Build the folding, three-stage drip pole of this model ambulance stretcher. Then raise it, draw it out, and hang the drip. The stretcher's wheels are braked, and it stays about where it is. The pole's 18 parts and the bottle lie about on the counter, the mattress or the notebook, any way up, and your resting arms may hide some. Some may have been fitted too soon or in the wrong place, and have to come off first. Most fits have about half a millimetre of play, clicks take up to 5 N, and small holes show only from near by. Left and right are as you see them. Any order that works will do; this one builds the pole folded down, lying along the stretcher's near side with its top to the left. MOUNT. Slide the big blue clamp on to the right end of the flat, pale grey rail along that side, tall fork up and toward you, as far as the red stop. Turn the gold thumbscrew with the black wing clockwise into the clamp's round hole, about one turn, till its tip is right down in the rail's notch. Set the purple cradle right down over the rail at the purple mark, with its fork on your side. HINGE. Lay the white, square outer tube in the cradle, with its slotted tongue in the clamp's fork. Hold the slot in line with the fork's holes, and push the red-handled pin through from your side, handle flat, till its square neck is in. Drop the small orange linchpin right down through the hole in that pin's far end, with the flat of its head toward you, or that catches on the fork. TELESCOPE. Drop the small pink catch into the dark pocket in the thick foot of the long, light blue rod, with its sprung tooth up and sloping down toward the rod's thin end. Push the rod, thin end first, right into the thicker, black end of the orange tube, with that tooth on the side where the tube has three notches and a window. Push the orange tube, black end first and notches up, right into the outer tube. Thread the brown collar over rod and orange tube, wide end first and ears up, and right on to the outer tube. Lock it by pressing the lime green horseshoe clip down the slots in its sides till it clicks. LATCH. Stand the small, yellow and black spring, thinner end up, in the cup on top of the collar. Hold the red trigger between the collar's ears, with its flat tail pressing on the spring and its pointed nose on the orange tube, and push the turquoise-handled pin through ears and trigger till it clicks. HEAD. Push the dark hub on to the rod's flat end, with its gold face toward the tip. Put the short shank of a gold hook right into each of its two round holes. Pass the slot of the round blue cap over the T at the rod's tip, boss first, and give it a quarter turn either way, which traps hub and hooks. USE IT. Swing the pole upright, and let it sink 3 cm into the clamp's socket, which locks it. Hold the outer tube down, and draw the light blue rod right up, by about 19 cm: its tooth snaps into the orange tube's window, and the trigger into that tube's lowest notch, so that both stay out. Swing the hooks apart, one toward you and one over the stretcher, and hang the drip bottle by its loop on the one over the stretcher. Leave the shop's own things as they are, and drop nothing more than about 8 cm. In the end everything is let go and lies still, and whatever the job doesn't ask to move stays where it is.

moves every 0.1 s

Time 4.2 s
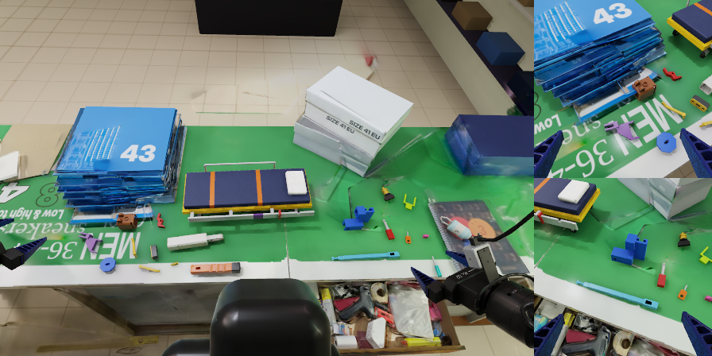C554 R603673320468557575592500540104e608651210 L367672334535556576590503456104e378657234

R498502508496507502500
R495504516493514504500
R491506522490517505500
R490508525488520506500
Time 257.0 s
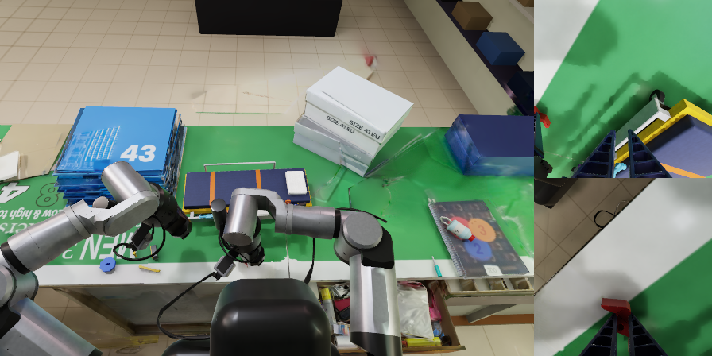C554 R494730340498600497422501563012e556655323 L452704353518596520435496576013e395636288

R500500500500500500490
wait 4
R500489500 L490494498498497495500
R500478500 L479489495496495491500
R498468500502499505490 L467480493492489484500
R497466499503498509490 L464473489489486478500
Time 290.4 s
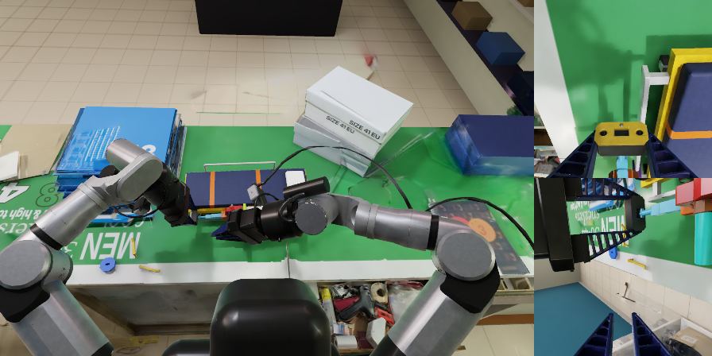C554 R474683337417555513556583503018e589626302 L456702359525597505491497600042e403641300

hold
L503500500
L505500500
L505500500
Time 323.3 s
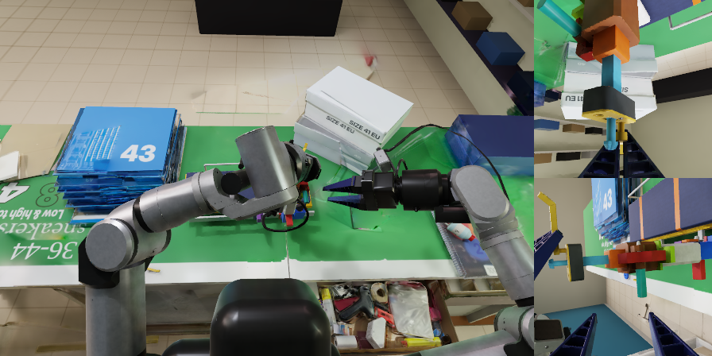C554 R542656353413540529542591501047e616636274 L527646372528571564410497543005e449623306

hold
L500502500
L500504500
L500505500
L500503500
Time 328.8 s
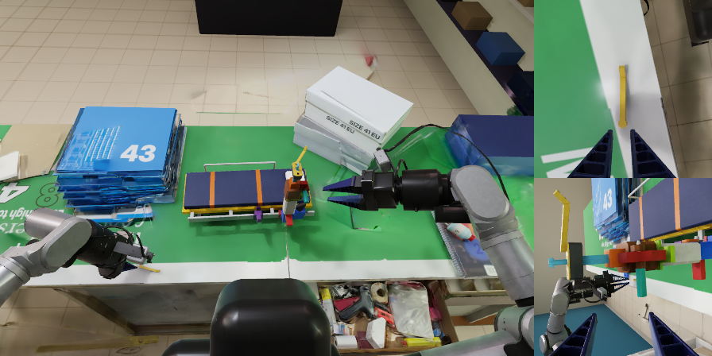C554 R542656353413540529542591501047e616636274 L417722331530595508481514403018e381642263

L505512500499501500500
L503507500
L502506500
L501506501
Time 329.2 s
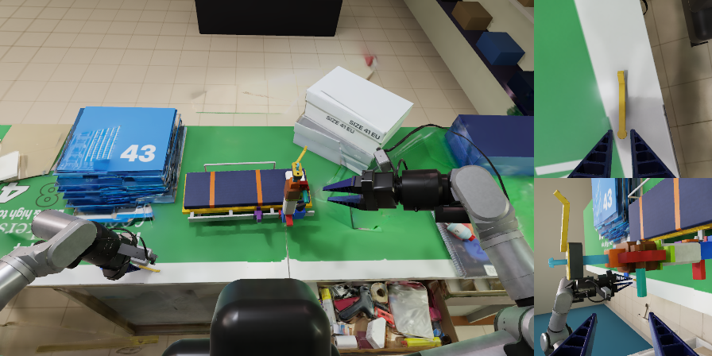C554 R542656353413540529542591501047e616636274 L418725331530595507481513403018e381643264

L502507500
L503506500
L503506500
L503506500
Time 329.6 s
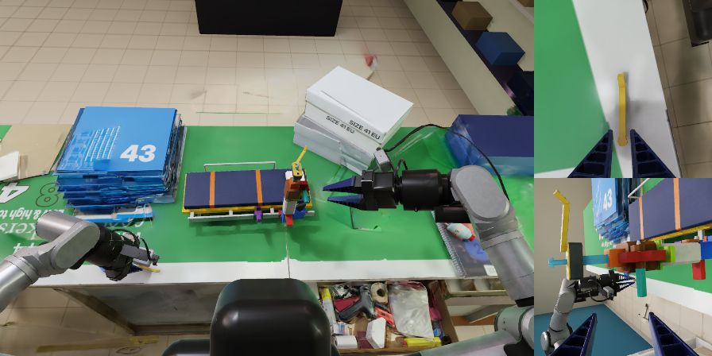C554 R542656353413540529542591501047e616636274 L418728332530595507481513403018e381644265

L502505499
L501502499500501500482
L501501500500501500482
L501500500500500500494
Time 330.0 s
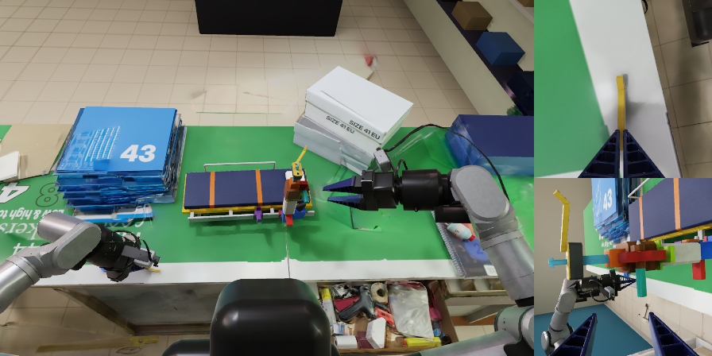C554 R542656353413540529542591501047e616636274 L419729331530595507480513403005e381644265

hold
hold
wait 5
R495492489502497499500 L501489500
R490485479504495498500 L502477500500501499496
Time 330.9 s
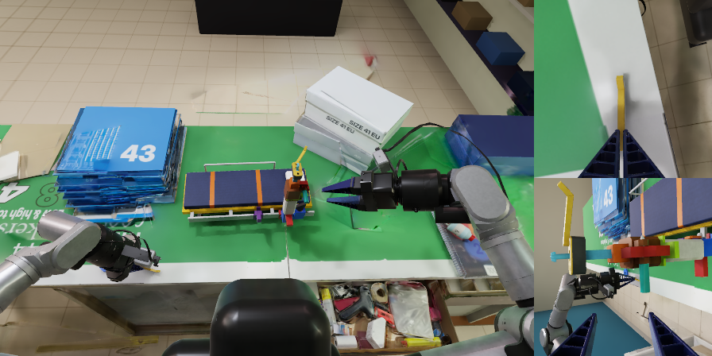C554 R540654350413541527543590503047e616636274 L419726331530595506480513403005e381643265

R475479467506492497495 L511469504503504497496
R461478460508490495495 L518468506505507496496
R448484463509488495489 L531462507507512493496
R442492470509488495491 L540457508508515491496
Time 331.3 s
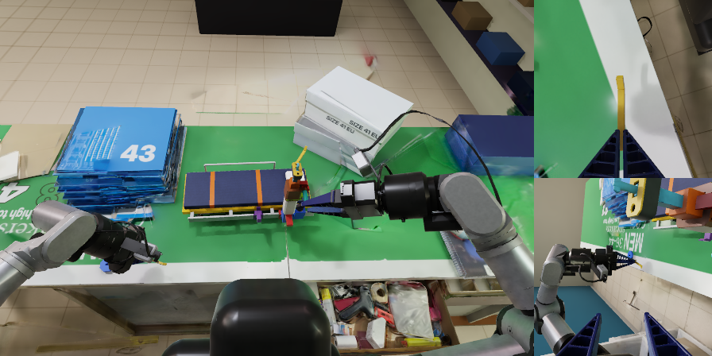C554 R524647337412543519547586519037e615634273 L429712333539592508469521408005e381641265

R437506479508488494487 L544455509510516490496
R436512486508488495491 L545455509510516490496
R444525497507489495489 L546456509510516490496
R451532506507489495493 L547457509510517490496
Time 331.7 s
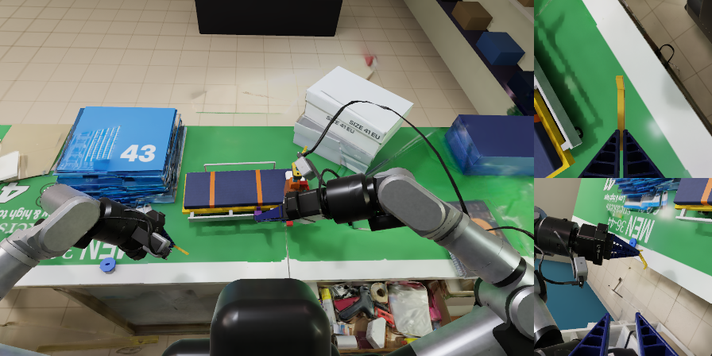C554 R499653333413548510548579537023e608629285 L449695336554584509452539422005e383641270

R466536513505491496500 L547459509510517489496
R478533517504494497500 L549460509510517489496
R489526517503497498500 L546465509510516489496e510509528
R493520512502497498500 L544468508510516490496e512510529
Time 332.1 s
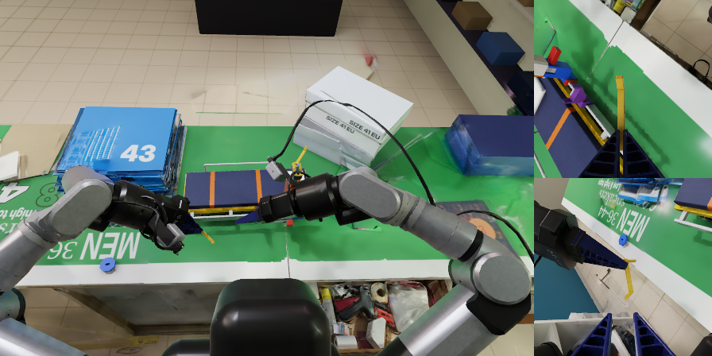C554 R490665338414551505547575547021e600630296 L469680339567574504442557442005e387643281

R498510508 L535476507507513492496
R500504503 L530479506506511493496
R501501501 L521485505505507494496
L516488503503505495496
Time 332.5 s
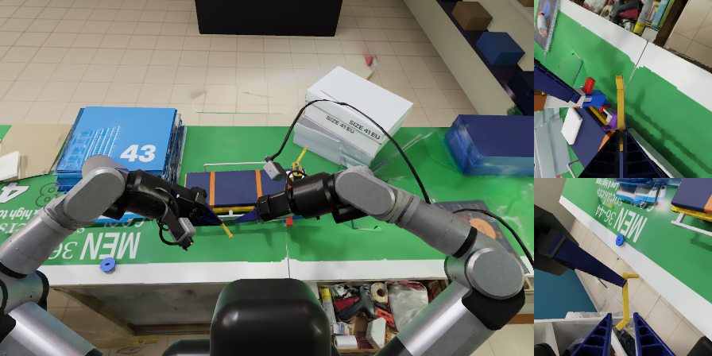C554 R489667339414552505547574547021e599630297 L479674340574568500440566455005e391645288

L508493503502503498496
L502497502
L499498501
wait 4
R498502500
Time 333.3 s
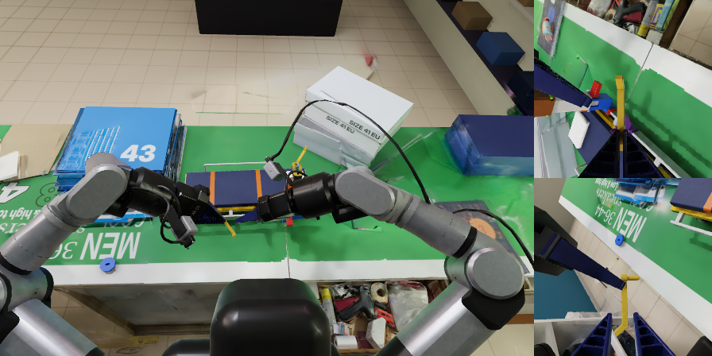C554 R489667340415552505548574547021e599630297 L481672341575566499440567458005e392646290

R495504500
R494505500
R494505499
R494504499
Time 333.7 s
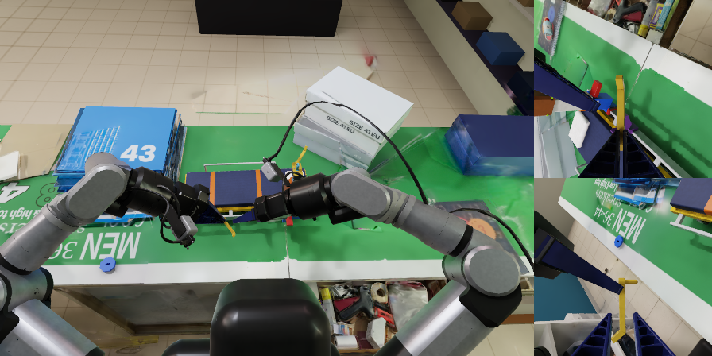C554 R488669340414552505548574547021e598631298 L481672341575566499440567458005e392646290

R494504499
R495503499
R496503499
R497502499
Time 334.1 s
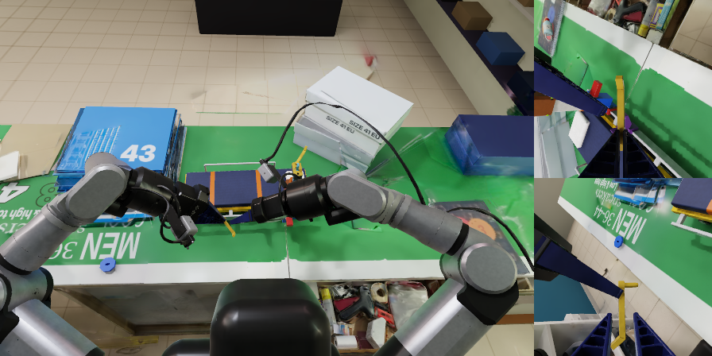C554 R486670340414552505548574547021e597631299 L481672341575566499440567458005e392646290

R497502499
R496502499
R495503499
R495503499
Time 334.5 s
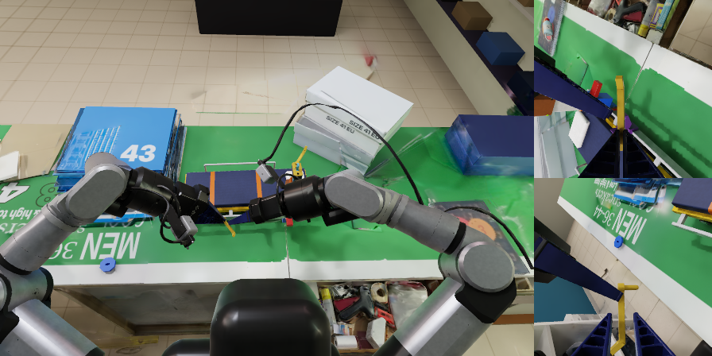C554 R485670340414552505548574547021e597631300 L481672341575566499440567458005e392646290

R495503499
R495503499
R495503499
R495502499
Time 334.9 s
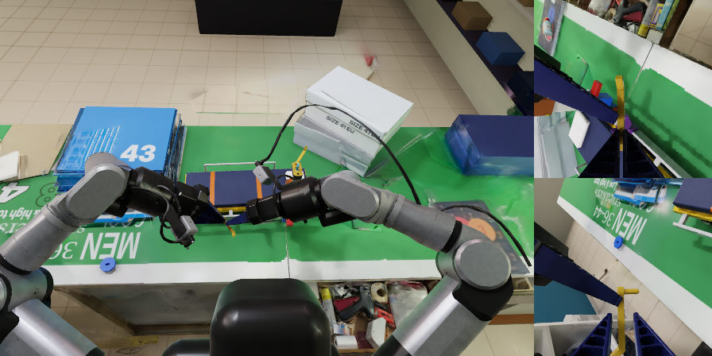C554 R483672340414552505548574547021e596631301 L481672341575566499440567458005e392646290

R497501499500499501480
R498501499500499501480
R499500500499500500492
hold
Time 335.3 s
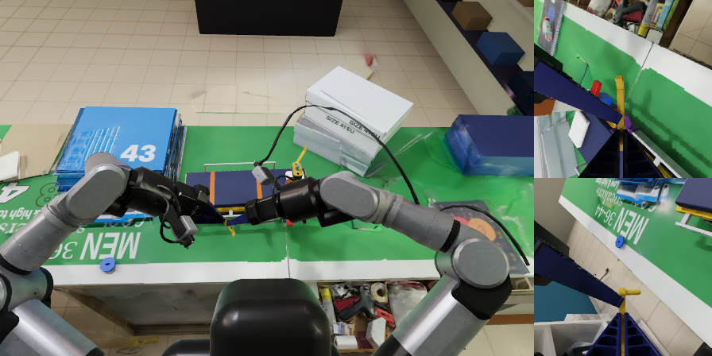C554 R483672340414551504547575547005e595631301 L481672341575566499440567458005e392646290

hold
hold
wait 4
L500500500500500499514
L500500500500500499509
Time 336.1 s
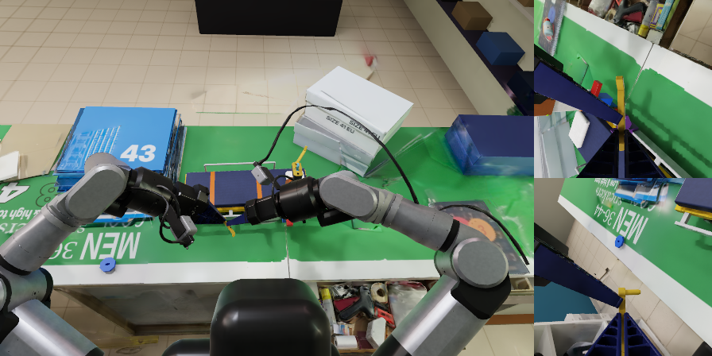C554 R483672340414551504547575547005e595631301 L481672341575566499440568458007e392646290

L500500501500499500505
R499498499
R499498499
hold
L489491500
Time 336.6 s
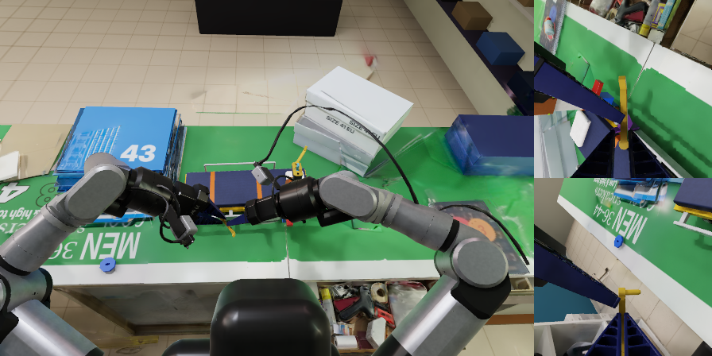C554 R483672340414552504547575547005e595631301 L481671341575566499440568457014e392645289

L477481500
L483484502
L495493502
hold
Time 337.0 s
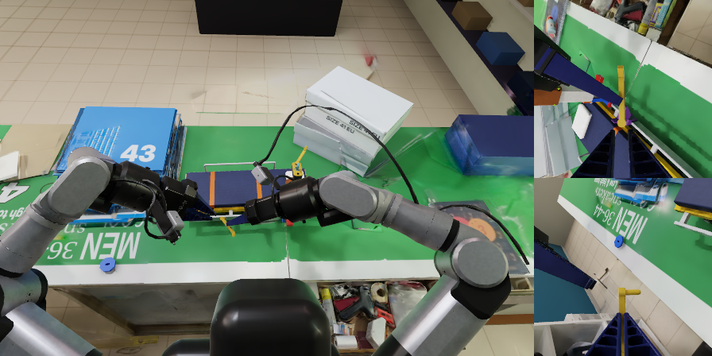C554 R483672340414552504547575547005e595631301 L476667341575566500440568457014e391644288

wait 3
R509490494499504500496 L509496505498496499500
R518481488498508500496 L518492510496492499500
R532467486498514503496 L532485517494486499500
R541460485496518506496 L542480523493480498500
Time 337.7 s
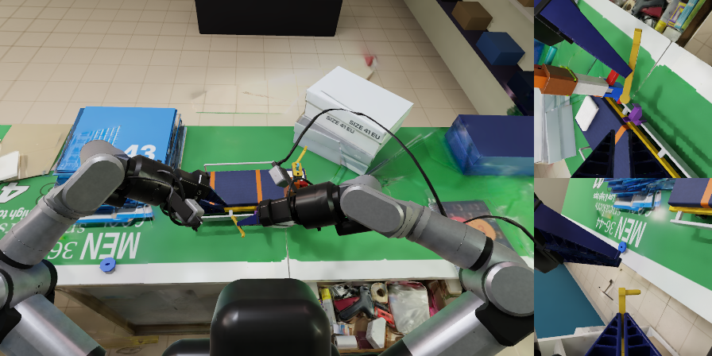C554 R492661335414549516551578535005e604628288 L485662347576565508450565442014e396641293

R548456496495521514496 L548477525493479498500
R550458506494522519496 L549478525493478498500
R549464521491521524496 L545478523493480498500
R545469530491517526496 L540480520494483499500
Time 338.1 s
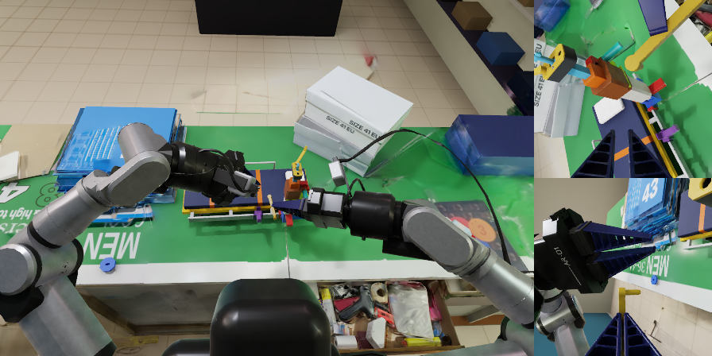C554 R509645338411529535536592516005e617634269 L502655355573565521470559425014e407635300

R539482536491513523496 L532484519495485499500
R534487538492509521496 L528486515496487499500
R525493532493506517496 L519490513497490499500
R520497528494504513496 L515492508498494499500
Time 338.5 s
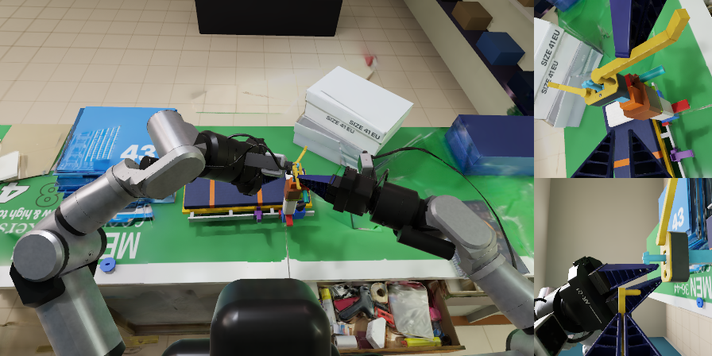C554 R523637352411505546507600502005e619638265 L514649361569566530486553417014e419628303

R511506516496501507496 L506496506499496499500
R507514510498501503496 L502498502e504507506
R502510504 Le501508506
R501505501
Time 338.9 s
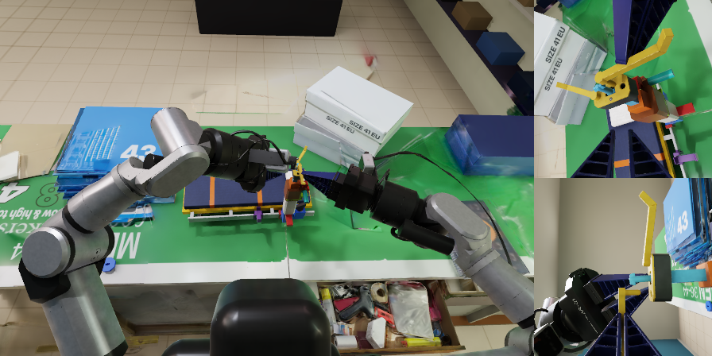C554 R525640356412501547500600499005e619638267 L515648363569565532489553416014e422629305

hold
hold
hold
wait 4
R500503500
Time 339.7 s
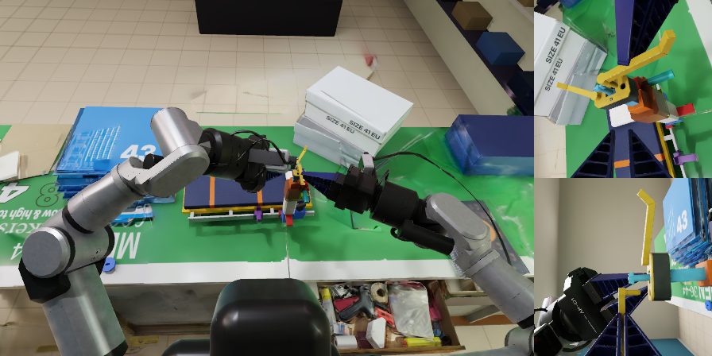C554 R525640356411501547500600499005e619638267 L515648363569565532490553416014e421630305

R500504500500502501496
R500504500501502502496
R500503500
R501502500
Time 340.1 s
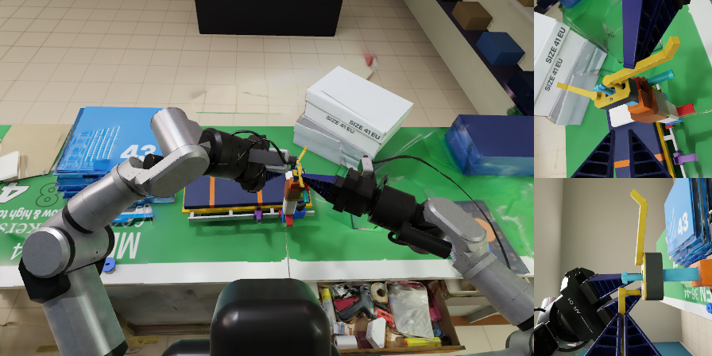C554 R525642356412499548499600500005e619638267 L515648363569565532490553416014e421630305

hold
R500502500
R500504501
R500505501
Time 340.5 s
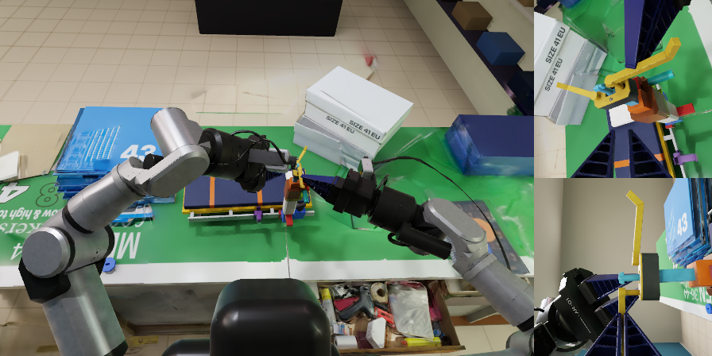C554 R526642356412499548499600500005e619638266 L515648363569565532490553416014e421630305

R500503500
R499503500
R499503500
R499502500
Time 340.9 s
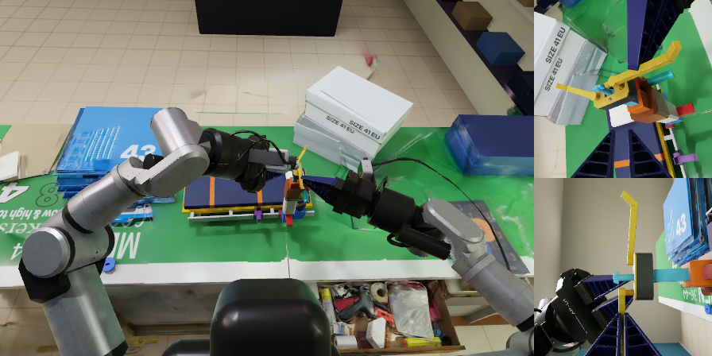C554 R526644356412499548499600500005e619639267 L515648363569565532490553416014e421630305

hold
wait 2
R499502500
R500504500
R500505500
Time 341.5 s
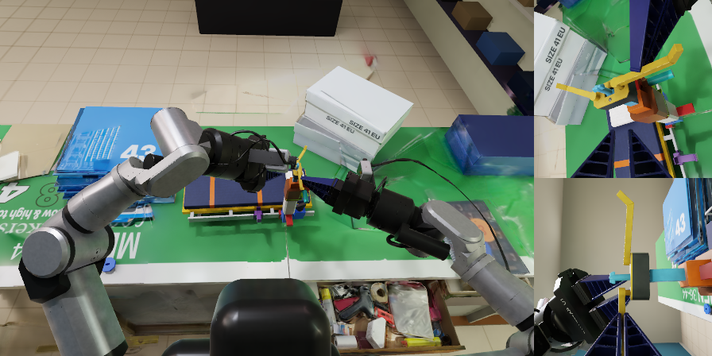C554 R526645356412499548499600500005e619639267 L515648363569565532490553416014e421630305

R500504500
R500502500
R500501500
R499501500500500500514
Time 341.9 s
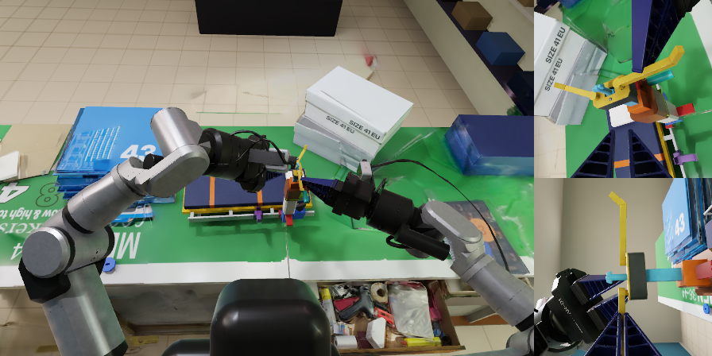C554 R526645356412499548499600500005e619639267 L515648363569565532490553416014e421630305

R499501500500500500514
R500501500500500500511
hold
hold
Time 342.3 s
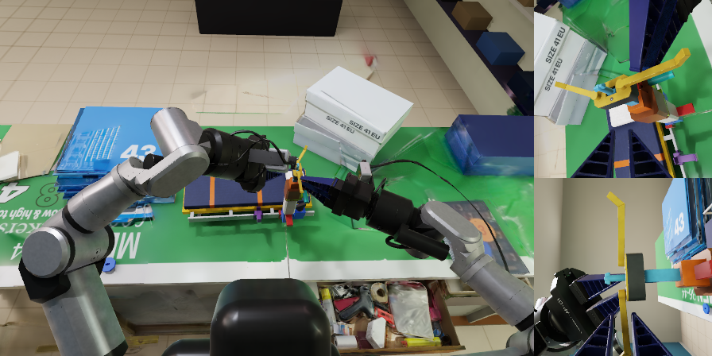C554 R525645356412499548499600500017e619639267 L515648363569565532490553416014e421630305

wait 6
R509500495 L488504498496498496500
R518500490 L476508497492496491500
R520500490 L457516496487491484500
R516500491 L447521493483488480500
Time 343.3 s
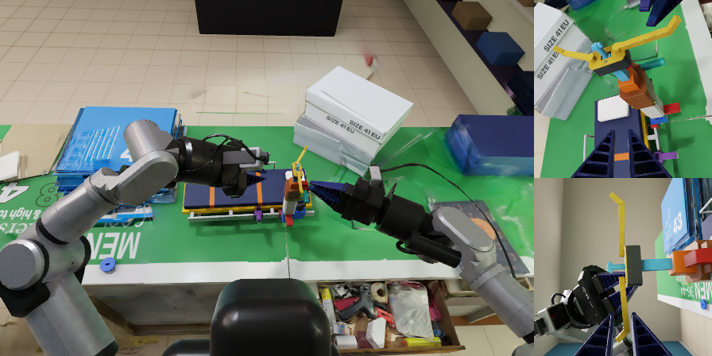C554 R531646352412499548499600500017e621640262 L503652361577557530506540409014e407636299

R509500495 L438527492480487478500
R504499499 L439527491479487477500
L436530493480481480507
L438530493481477482507
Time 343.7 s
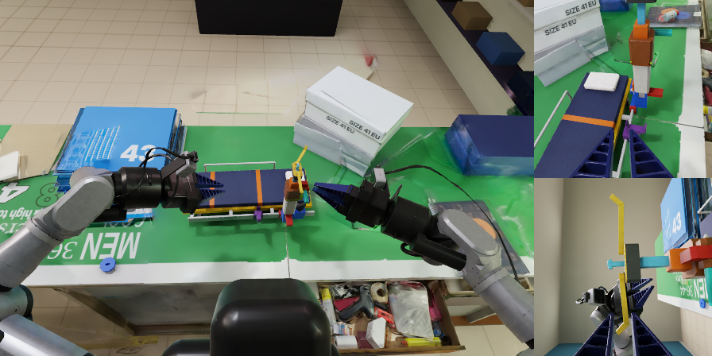C554 R533646352412499548498600500017e621641260 L478662358585539536536507407017e386644279

L439534492483473487511
L439538495484469492507
L444540496487468496510
L446544499488467498507
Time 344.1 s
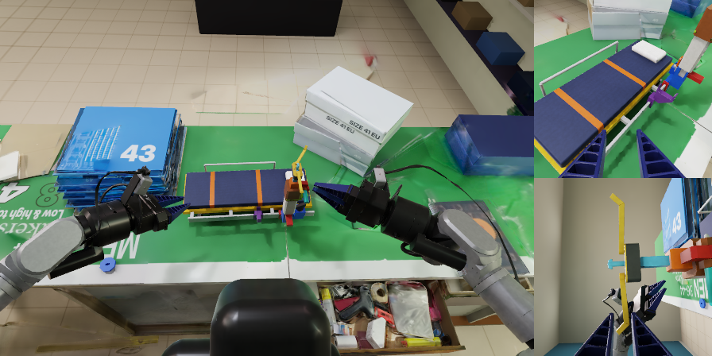C554 R533646352412499548499600500017e621641260 L456674357570539560569486429028e381637255

L454540497488470499509
L460535496488474500506
L464531497489475501509
L465531498489475502506e534453508
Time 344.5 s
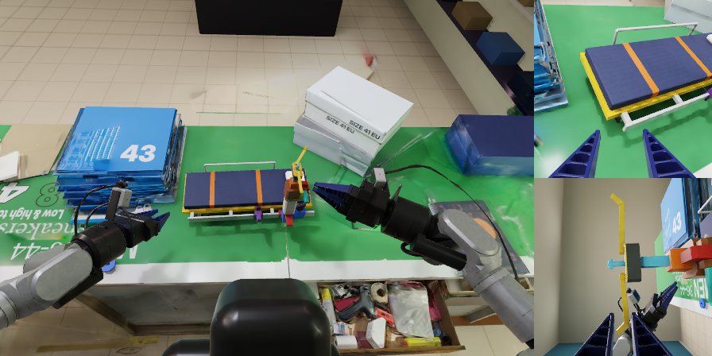C554 R533646352412499548499600500017e621641260 L437688357542549577591475466039e389623247

L461537493487474504509
L455542490485471505507
L455542484486469506511
L458540479488468507507e552476542
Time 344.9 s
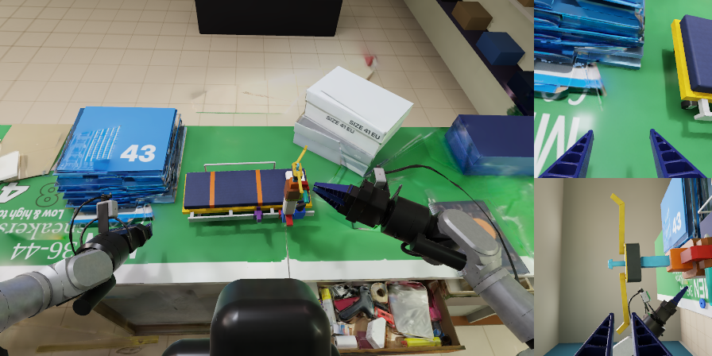C554 R533646352412499548499600500017e621641260 L417705352500566575596479519053e412604261

L464535475491468506506e545487541
L469529474494468506500
L474525472496470506500
L476523471497472507500e522510538
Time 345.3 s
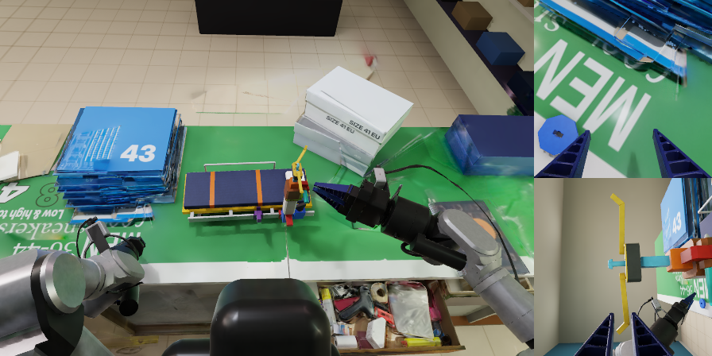C554 R533645352412499548499600500017e621641260 L405715343466570563581487558056e429601276

L479520472497477507500e507514530
L484517473496482507500
L487512479496488506500
L490508485497492505500e490511512
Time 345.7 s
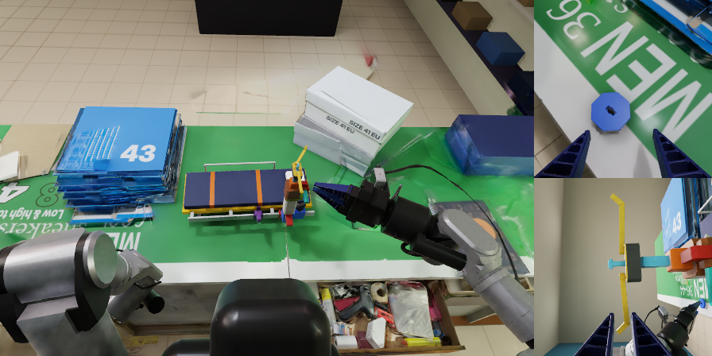C554 R533645352412499548499600500017e621641260 L397722331442568545561499579056e433607288

L494503493499496503500e483507504
hold
hold
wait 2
L494505504
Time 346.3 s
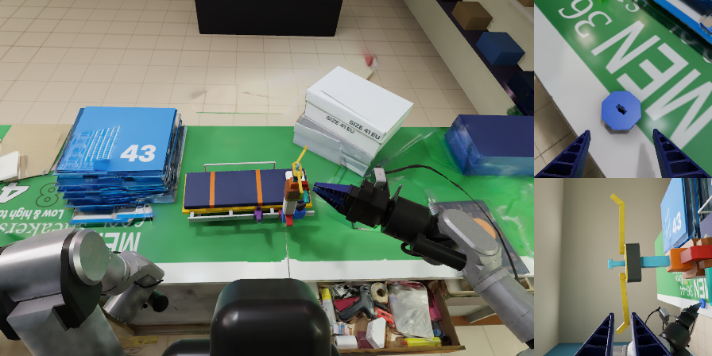C554 R533645352412499548499600500017e621641260 L396723330440567544559500581056e430608289

L491509507
L489510506e473513504
L491507505e470512500
L496505503
